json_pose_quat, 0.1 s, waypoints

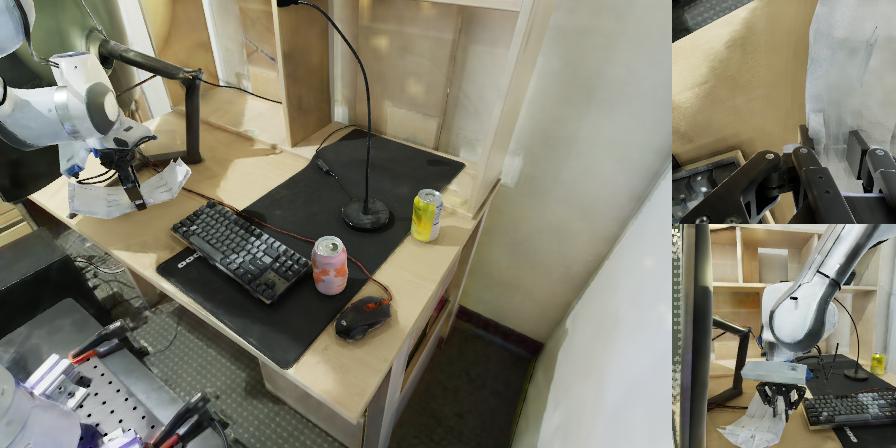R 418 343 68, 0 -1 -100, 43 90 -1, 30. Camera 105 -478 624, 61 44 -65, 58 -81 -1
{"arm": {"position": [0.418, 0.343, 0.068], "rotation": [0.002, 0.218, 0.976, -0.004], "gripper": 0.030}}

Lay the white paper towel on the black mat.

{"arm": {"position": [0.409, 0.332, 0.106], "rotation": [0.000, 0.208, 0.978, -0.002], "gripper": 0.000}}
